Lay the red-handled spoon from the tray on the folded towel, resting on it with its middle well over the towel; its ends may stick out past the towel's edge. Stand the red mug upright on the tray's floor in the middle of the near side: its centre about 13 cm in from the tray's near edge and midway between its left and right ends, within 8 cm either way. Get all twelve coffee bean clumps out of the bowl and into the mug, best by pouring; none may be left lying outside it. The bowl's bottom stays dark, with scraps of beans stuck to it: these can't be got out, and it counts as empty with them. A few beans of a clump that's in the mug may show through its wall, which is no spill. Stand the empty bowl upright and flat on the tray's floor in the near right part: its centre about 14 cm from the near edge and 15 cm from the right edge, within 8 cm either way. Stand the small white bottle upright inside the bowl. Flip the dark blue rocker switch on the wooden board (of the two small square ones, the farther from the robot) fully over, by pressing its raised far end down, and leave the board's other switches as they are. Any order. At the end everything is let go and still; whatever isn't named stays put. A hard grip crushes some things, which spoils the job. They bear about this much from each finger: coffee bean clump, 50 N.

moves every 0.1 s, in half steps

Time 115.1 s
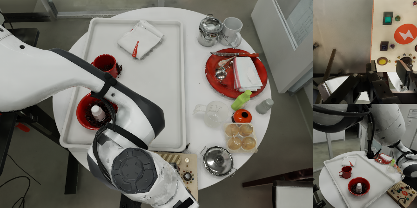C563 R515668258528596497506502600035e404554310

R501524507
R501522510
R498520510
R500518508
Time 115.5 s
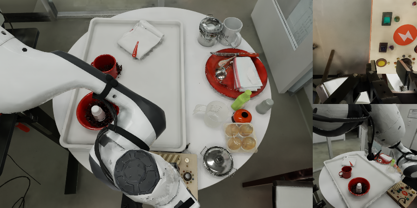C563 R515669259527596498505500600035e404556310

R500512503
R500506500
hold
hold
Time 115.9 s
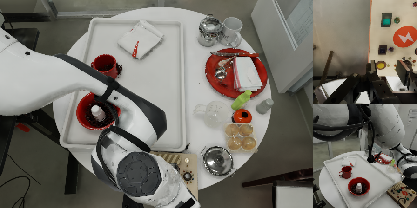C563 R515671259527596499505500600035e405558310

hold
hold
hold
hold
R496512501500500500466
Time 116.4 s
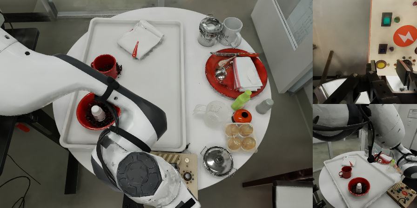C563 R515671259527596499505500600033e405558310

R496522501500500500466
R497522500500498500468
R499526499499498499478
R502524496499500499488
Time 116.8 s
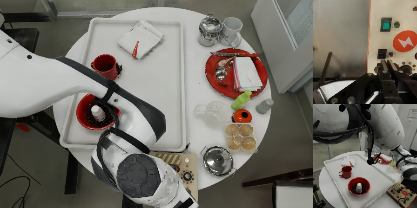C563 R514674259526596500505499600001e405559310

R504524496
R506518495
R506516495
R506516495
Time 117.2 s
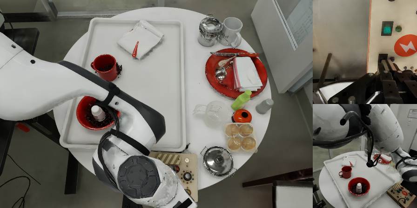C563 R514676259526597500505499600000e405562310

R506516495
R507516496
R509512495
R509508495
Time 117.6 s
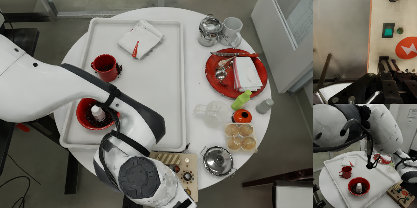C563 R514678259526596500505499600000e405563309

R506506495
R504506496
R504506496
R503506497
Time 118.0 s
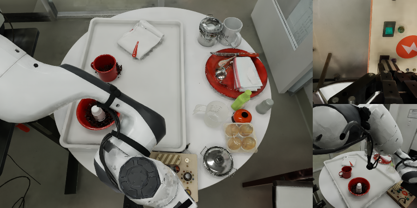C563 R515678259527596500505499600000e405564309

R503506497
R500504497
R500504497
hold
hold
